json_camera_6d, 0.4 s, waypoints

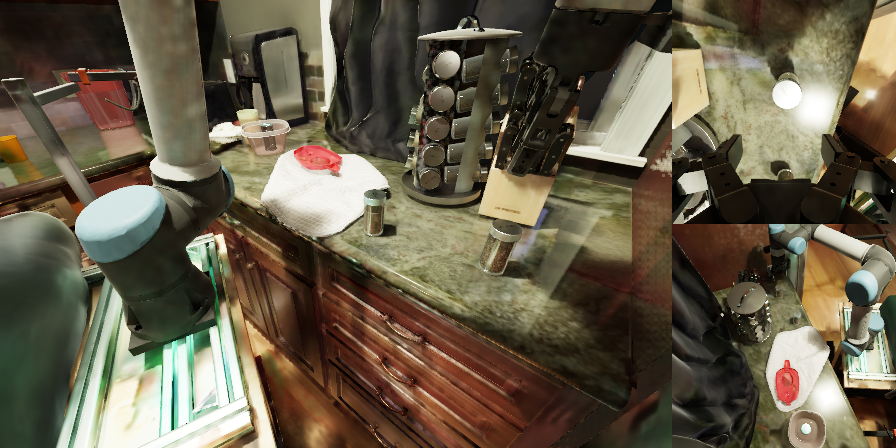R 251 -94 369, -4 75 66, -51 55 -66, 70. Camera 349, -4 -82 -57
{"arm": {"position": [0.251, -0.094, 0.369], "rotation": [0.861, 0.363, -0.358, -0.508, 0.553, -0.660], "gripper": 0.070}}

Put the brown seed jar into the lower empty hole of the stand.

{"arm": {"position": [0.266, -0.023, 0.402], "rotation": [0.689, 0.588, -0.424, -0.709, 0.426, -0.562], "gripper": 0.070}}
